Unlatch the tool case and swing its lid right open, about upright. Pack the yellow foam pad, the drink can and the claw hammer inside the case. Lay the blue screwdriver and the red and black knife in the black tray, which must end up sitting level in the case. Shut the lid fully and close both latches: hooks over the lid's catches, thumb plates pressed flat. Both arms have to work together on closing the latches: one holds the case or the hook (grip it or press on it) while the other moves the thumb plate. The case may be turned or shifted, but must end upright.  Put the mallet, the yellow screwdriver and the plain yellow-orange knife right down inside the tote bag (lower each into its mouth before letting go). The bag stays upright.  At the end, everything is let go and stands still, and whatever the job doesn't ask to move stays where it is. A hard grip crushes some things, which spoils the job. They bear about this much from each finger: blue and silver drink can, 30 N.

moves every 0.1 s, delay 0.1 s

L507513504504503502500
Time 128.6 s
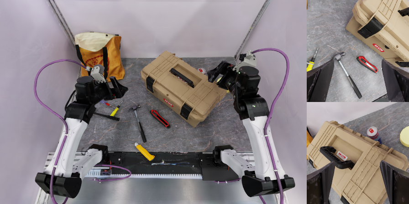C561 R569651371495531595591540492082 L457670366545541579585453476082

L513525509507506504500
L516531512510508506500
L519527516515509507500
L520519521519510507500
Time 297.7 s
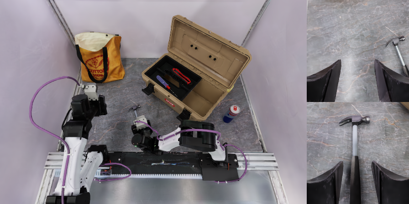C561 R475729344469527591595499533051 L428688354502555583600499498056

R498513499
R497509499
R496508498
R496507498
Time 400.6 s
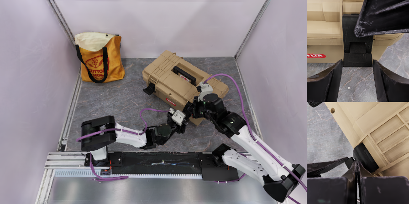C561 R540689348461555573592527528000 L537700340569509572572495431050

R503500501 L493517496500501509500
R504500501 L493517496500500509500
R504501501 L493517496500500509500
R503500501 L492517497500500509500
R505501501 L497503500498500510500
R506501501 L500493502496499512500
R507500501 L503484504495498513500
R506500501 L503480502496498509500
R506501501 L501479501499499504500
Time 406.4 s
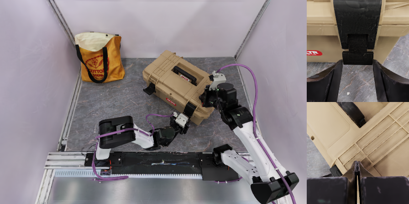C561 R554681360472550582596520520000 L540711344566507575575500434050

R482515484491491504500 L514505512502503500500
R485514486491492504500 L512503511
R489514487491494503500 L513502512
R492514488491494502500 L514501513502503500500
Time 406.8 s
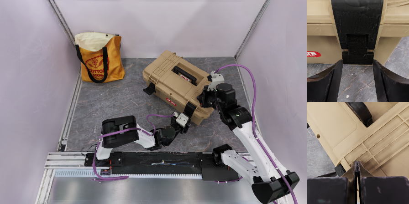C561 R551681360468549581595522524000 L541712345565506575576500435050

R493514489492495502500 L515501515502503499500
R494514489492496501500 L514500514502503499500
R495514490492496501500 L513499512502503500500
R496514490492497500500 L511497510501503500500
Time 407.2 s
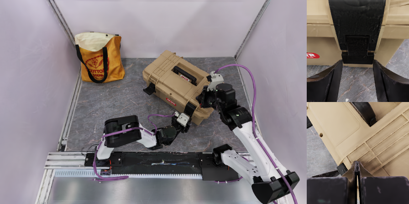C561 R550681359466549580594523525000 L543713347565505576576500435050

R496514490492497500500 L511497509501504500500
R497514490492497500500 L510497509501504500500
R497514490492497500500 L510497509501504500500
R497514490492497500500 L509496508501503500500
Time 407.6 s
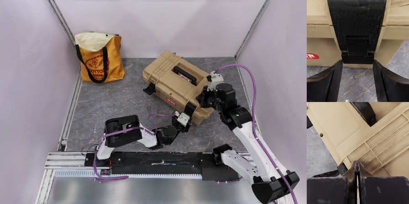C561 R550681359466549580594524525000 L544714348565505576576500435050

R496514490492497500500 L507495505501503499500
R497514490492497500500 L505495502
R497514490492497500500 L505495502
R497514490492497500500 L505495502
R497514490492497500500 L505495502
R497514490492497500500 L505495502
R497514490492497500500 L505495502
R497514490492497500500 L505495502
R497514490492497500500 L505495502
R497514490492497500500 L505495502
R497514490492497500500 L505495502
R497514490492497500500 L505495502501502499518
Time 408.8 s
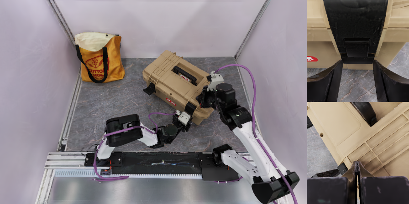C561 R550681359466549580594524525000 L544714348566506575575501434050

R497514490492497500500 L505495502501502499518
R497514490492497500500 L504493501501501498515
R497514490493497500500 L506482496501501492500
R497514490492497500500 L507477494502501490500
